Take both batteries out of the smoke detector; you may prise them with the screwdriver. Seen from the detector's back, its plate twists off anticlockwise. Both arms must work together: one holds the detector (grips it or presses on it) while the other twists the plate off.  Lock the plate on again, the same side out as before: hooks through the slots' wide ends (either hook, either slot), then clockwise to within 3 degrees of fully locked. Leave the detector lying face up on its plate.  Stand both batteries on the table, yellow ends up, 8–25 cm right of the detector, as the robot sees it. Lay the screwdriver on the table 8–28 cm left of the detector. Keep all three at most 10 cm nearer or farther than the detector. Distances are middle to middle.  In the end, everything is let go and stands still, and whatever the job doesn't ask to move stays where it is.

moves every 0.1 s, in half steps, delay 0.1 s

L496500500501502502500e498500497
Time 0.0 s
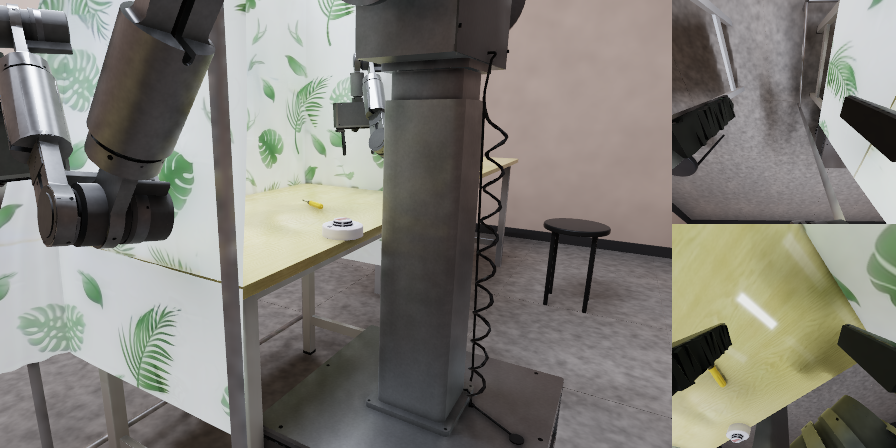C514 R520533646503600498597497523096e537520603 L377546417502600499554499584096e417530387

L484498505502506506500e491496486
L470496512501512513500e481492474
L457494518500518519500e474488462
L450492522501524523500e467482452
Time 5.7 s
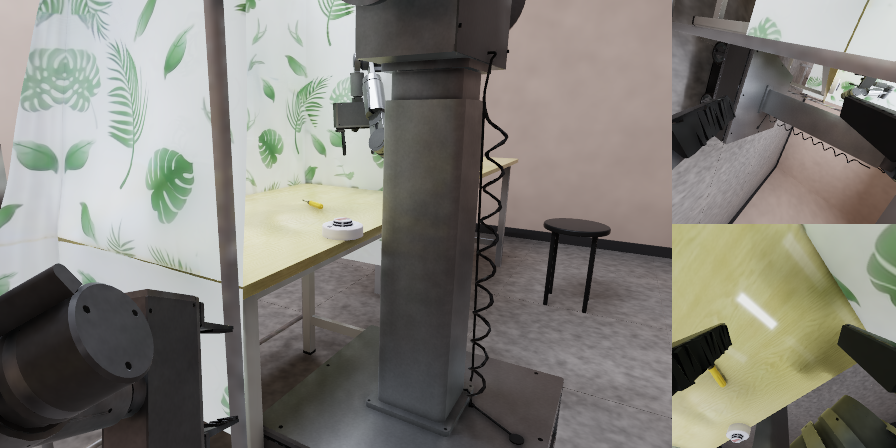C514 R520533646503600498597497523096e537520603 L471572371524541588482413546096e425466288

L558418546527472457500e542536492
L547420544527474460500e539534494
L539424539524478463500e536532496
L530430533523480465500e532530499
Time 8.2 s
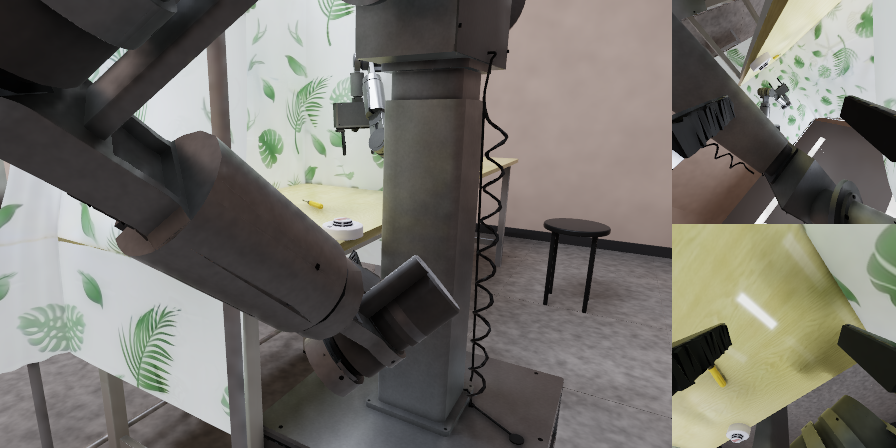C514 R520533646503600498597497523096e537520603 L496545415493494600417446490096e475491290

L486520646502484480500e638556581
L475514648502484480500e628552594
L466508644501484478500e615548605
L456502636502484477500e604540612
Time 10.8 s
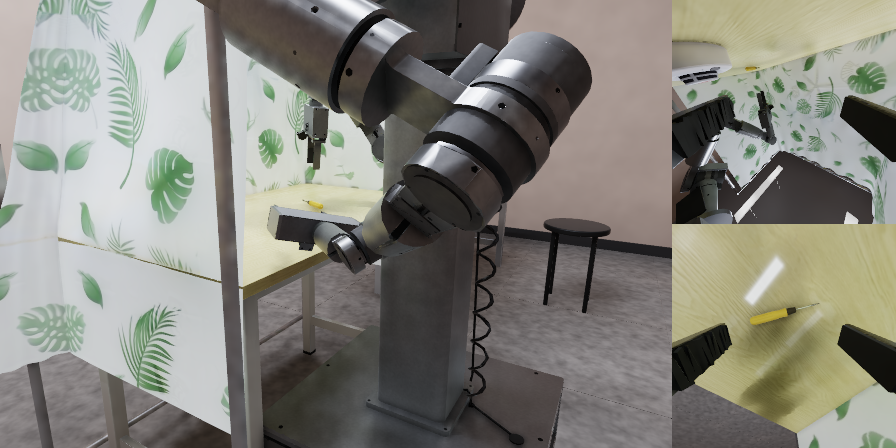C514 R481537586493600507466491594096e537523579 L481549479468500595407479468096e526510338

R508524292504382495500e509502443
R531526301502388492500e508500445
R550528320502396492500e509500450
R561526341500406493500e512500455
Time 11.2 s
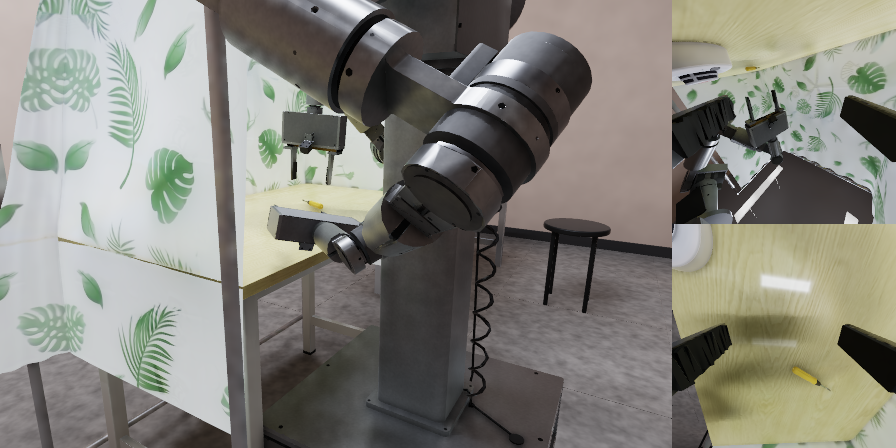C514 R484543541493600502405493531096e539523567 L481549479468500595407479468096e526510338

R567524363500416493500e510498460
R566522390501428494500e509498469
R558518416501444494500e506498475
R545514443501460494500e504498481
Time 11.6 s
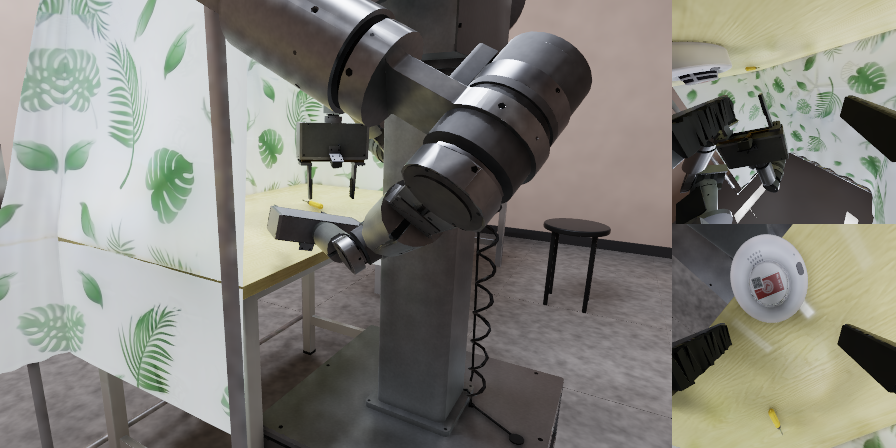C514 R498548513498600500405498470096e541523559 L481549479468500595407479468096e526510338

R526508470501478497500e503498489
R510502489500492500500e501500497
hold
hold
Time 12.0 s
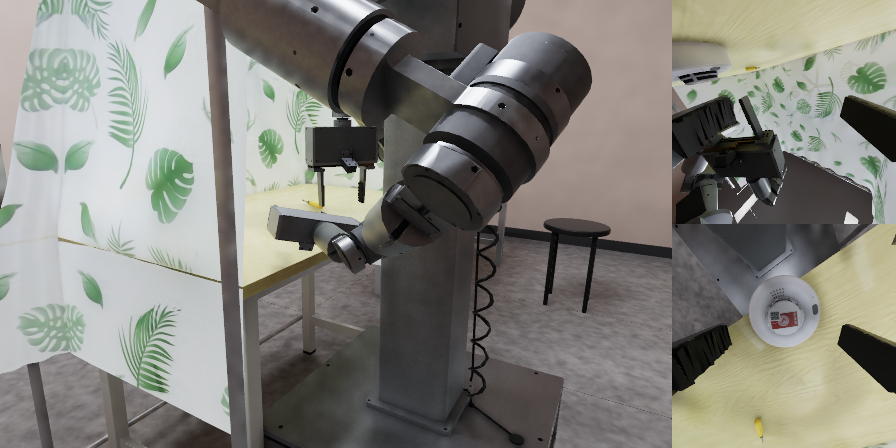C514 R503550507499600500410500456096e541523557 L481549479468500595407479468096e526510338

hold
hold
R501512497499504498464
R502524496499508498464
R503526498502510499489
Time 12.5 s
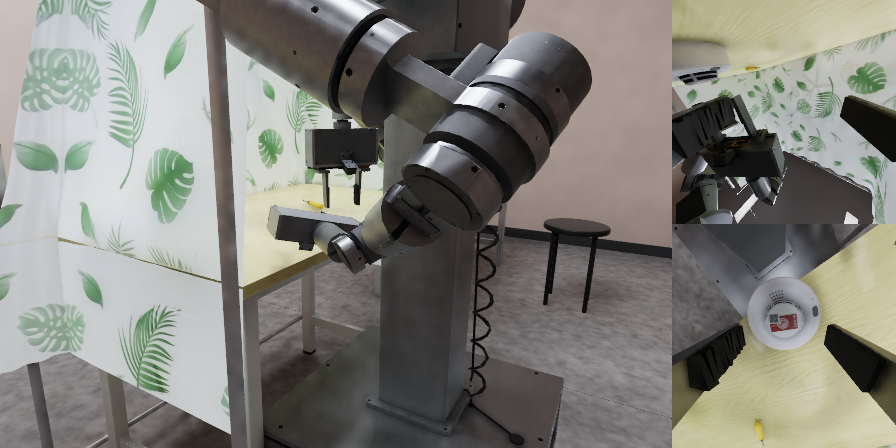C514 R503551506500600500409500458067e542524557 L481549479468500595407479468096e526510338

R502526496502510499500
R501516497
R501516502e497504514
R501524502e500506519
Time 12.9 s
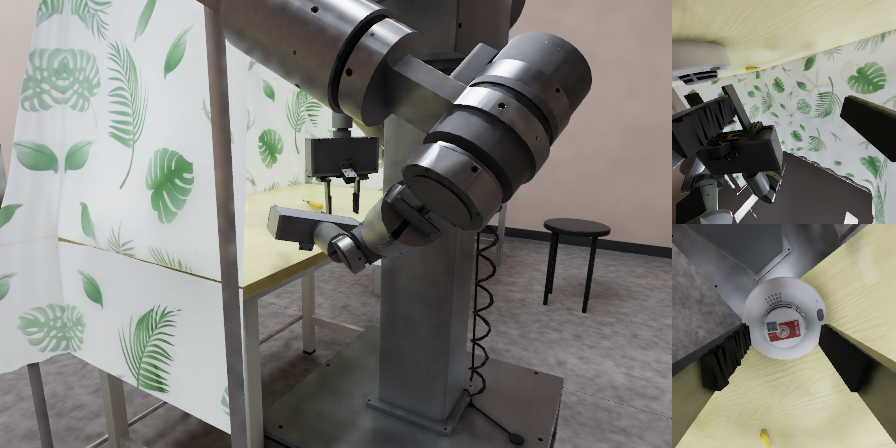C514 R504556506500600500407500463061e545525557 L481549479468500595407479468096e526510338

R499520503
R500514500
R500514500
R501510502
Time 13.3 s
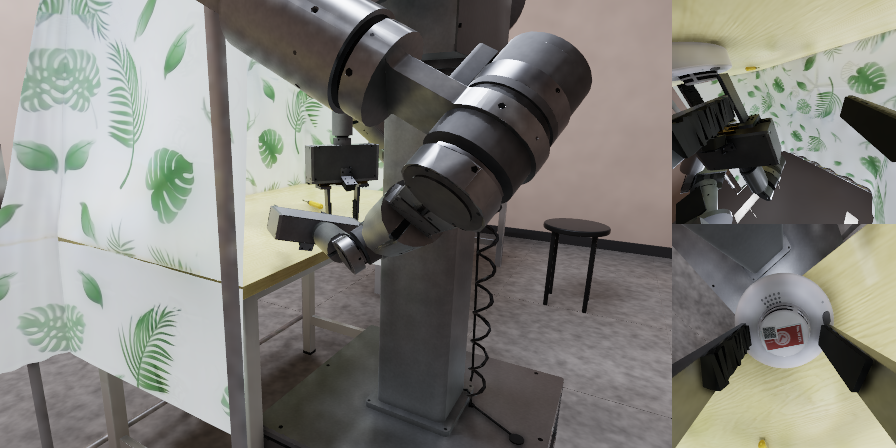C514 R503560506500600500407500463061e545526559 L481549479468500595407479468096e526510338

R501504502
R500502500500500500476
R500500500500500500476
R500500500500500500491
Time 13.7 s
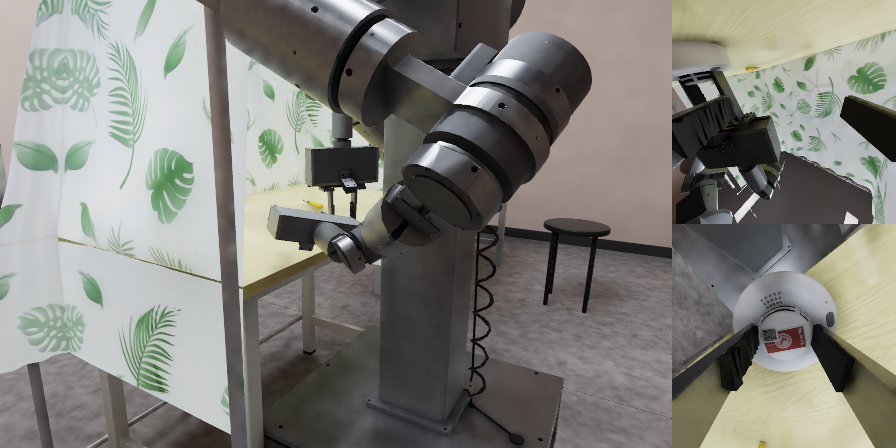C514 R504561506500600500407500463046e545526559 L481549479468500595407479468096e526510338

R500500500500500500491
R500500500500500500491
R494478506500506500490
R490456511498510501490
R482454516497516502490e470484509
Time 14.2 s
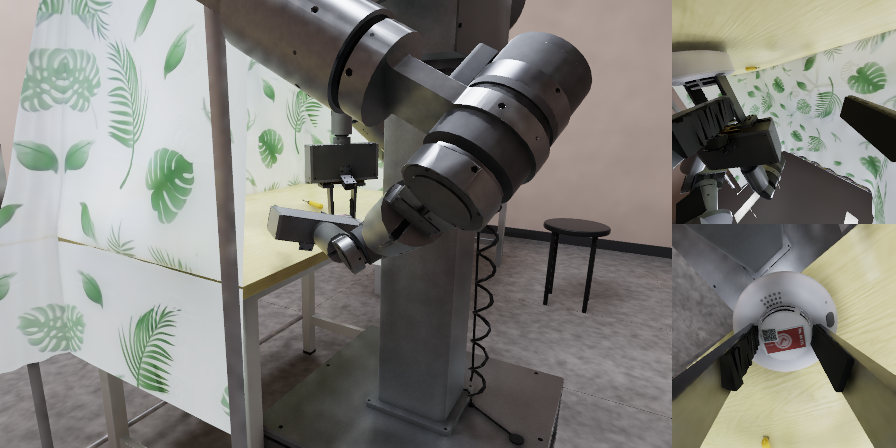C514 R503558507501600500406501466046e544526559 L481549479468500595407479468096e526510338

R474458523497520502490e469484515
R470462531498522501490
R470466531498522501490
R482482516498512501490
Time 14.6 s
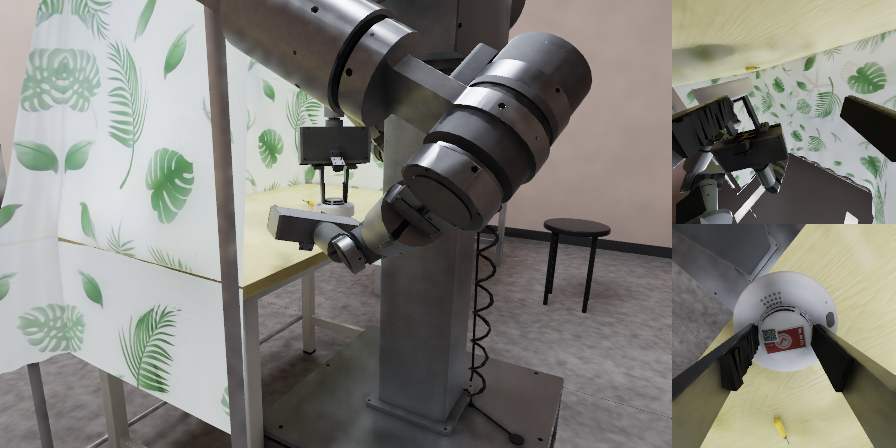C514 R498549512499600498402499480046e539523561 L481549479468500595407479468096e526510338

R495496503
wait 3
Re500500500
R498500497500506500490e500500500
R496500493498512501490e497498499
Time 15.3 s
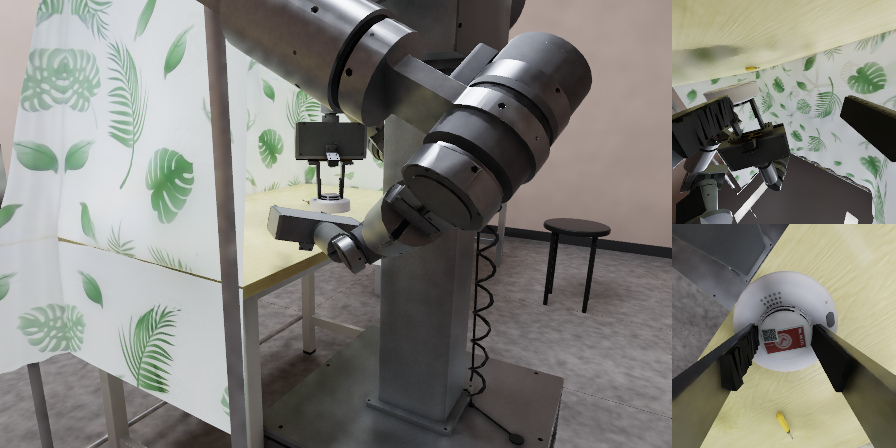C514 R496547514499600498401499485046e537522562 L481549479468500595407479468096e526510338

R493500488499516503490e496496498
R490498488499522503490e493494497
R488498484498524504490e492494495
R487498482498528504490e492492495
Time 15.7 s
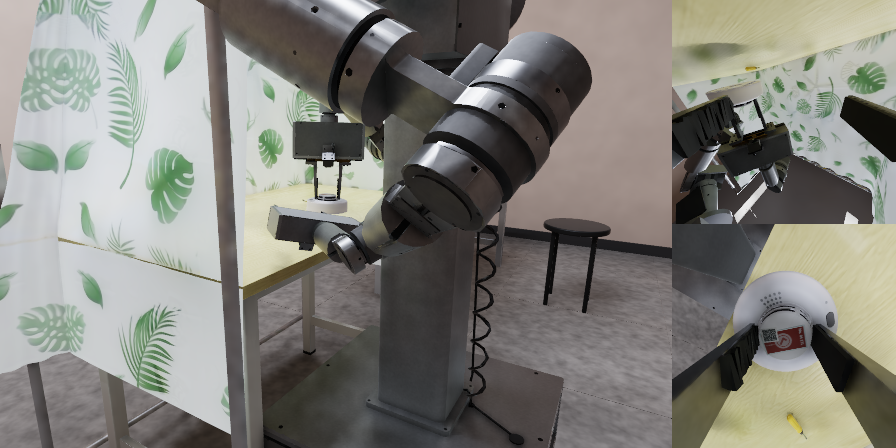C514 R494547511497600497400497500046e536521561 L481549479468500595407479468096e526510338

R487498480499532503490e490490495
R483498477498536504490e489490493
R483496477495538503490e490490495
R485496476495540503490e489490493
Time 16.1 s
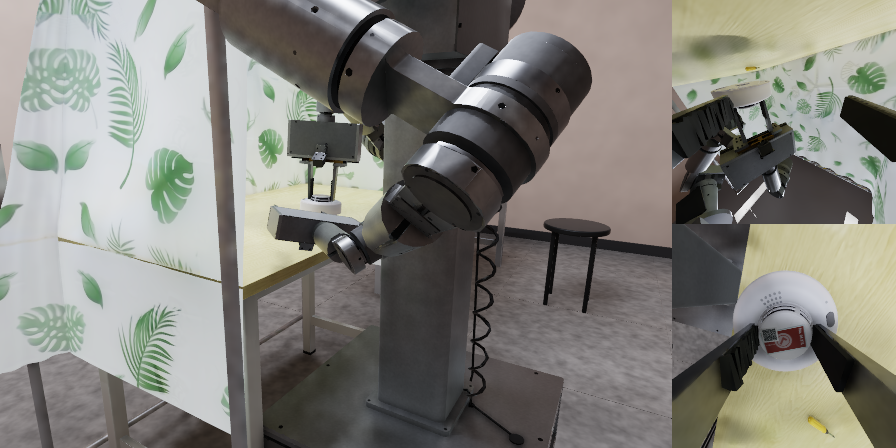C514 R491547507493600496404494527046e534519560 L481549479468500595407479468096e526510338

R483496473495542503490e489488493
R483496473495542503490e487488491
R482498476495542503490e489488493
R481498474493542504490e489488493
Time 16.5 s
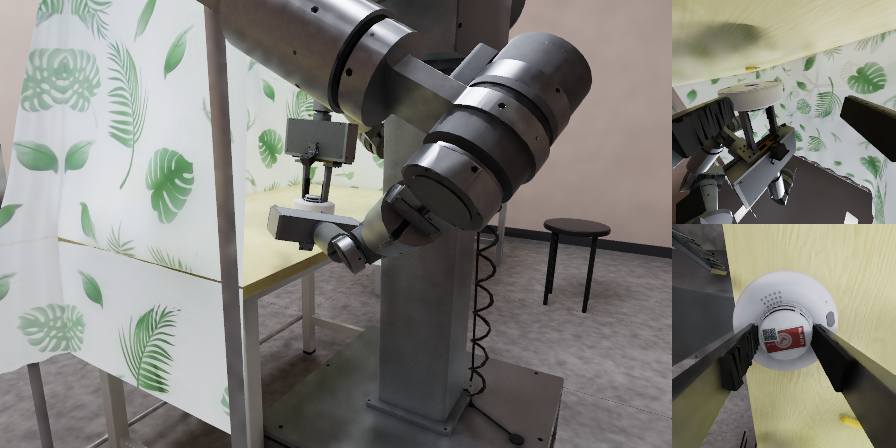C514 R487546501489599495419494558046e532517559 L481549479468500595407479468096e526510338

R484496475493542504490e489488493
R485496476494540502490e489488493
R485498476492540503490e490488492
R485498476492538503490e491490494
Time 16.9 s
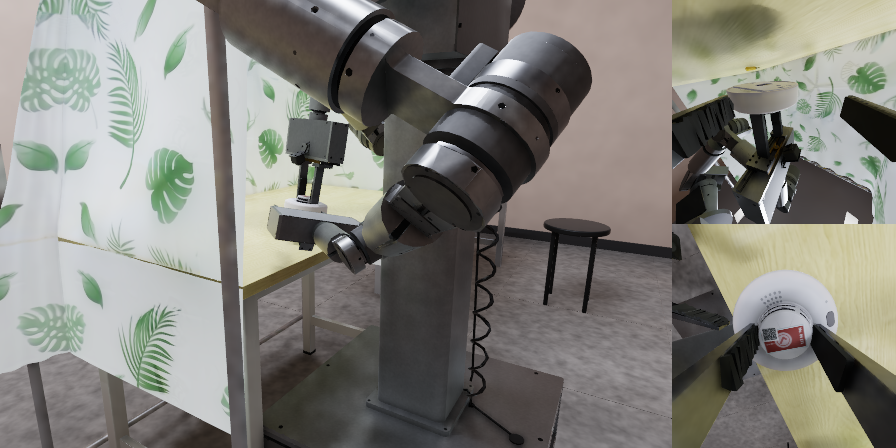C514 R483546496485599494442496582046e529514557 L481549479468500595407479468096e526510338

R486498478494536502490e491488494
R488498481494534502490e491490494
R489496483492528503490e493492497
R490498485494526502490e493492497
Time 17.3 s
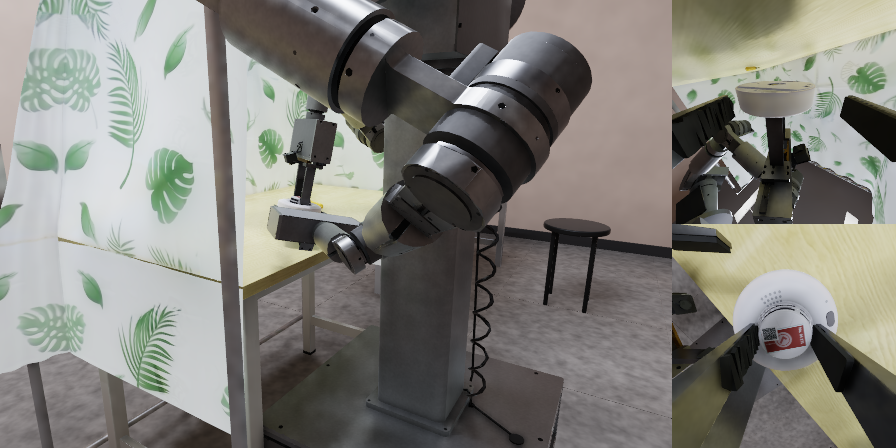C514 R480545491482598493467501594046e528512556 L481549479468500595407479468096e526510338

R493500488496522500490e494492494
R495498489497516502490e495494496
R496498490498512501490e496496498
R497500495497506499490e499498498
